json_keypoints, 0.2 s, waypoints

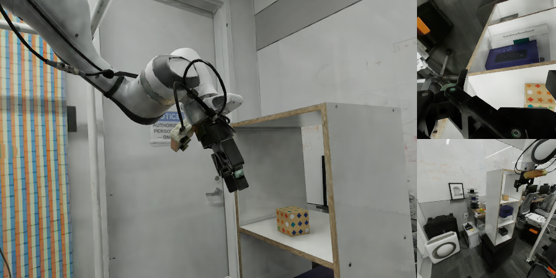R 513 -57 132, 17 -31 -94, 43 88 -21, 88. Camera 158 -469 226, 57 82 4, 82 -56 -6
{"arm": {"points": [493.0, -20.4, 244.4, 490.2, -104.5, 143.3, 536.3, -9.5, 120.7]}}

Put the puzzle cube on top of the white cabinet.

{"arm": {"points": [512.9, -21.7, 218.1, 532.7, -108.7, 121.4, 580.2, -13.1, 105.3]}}
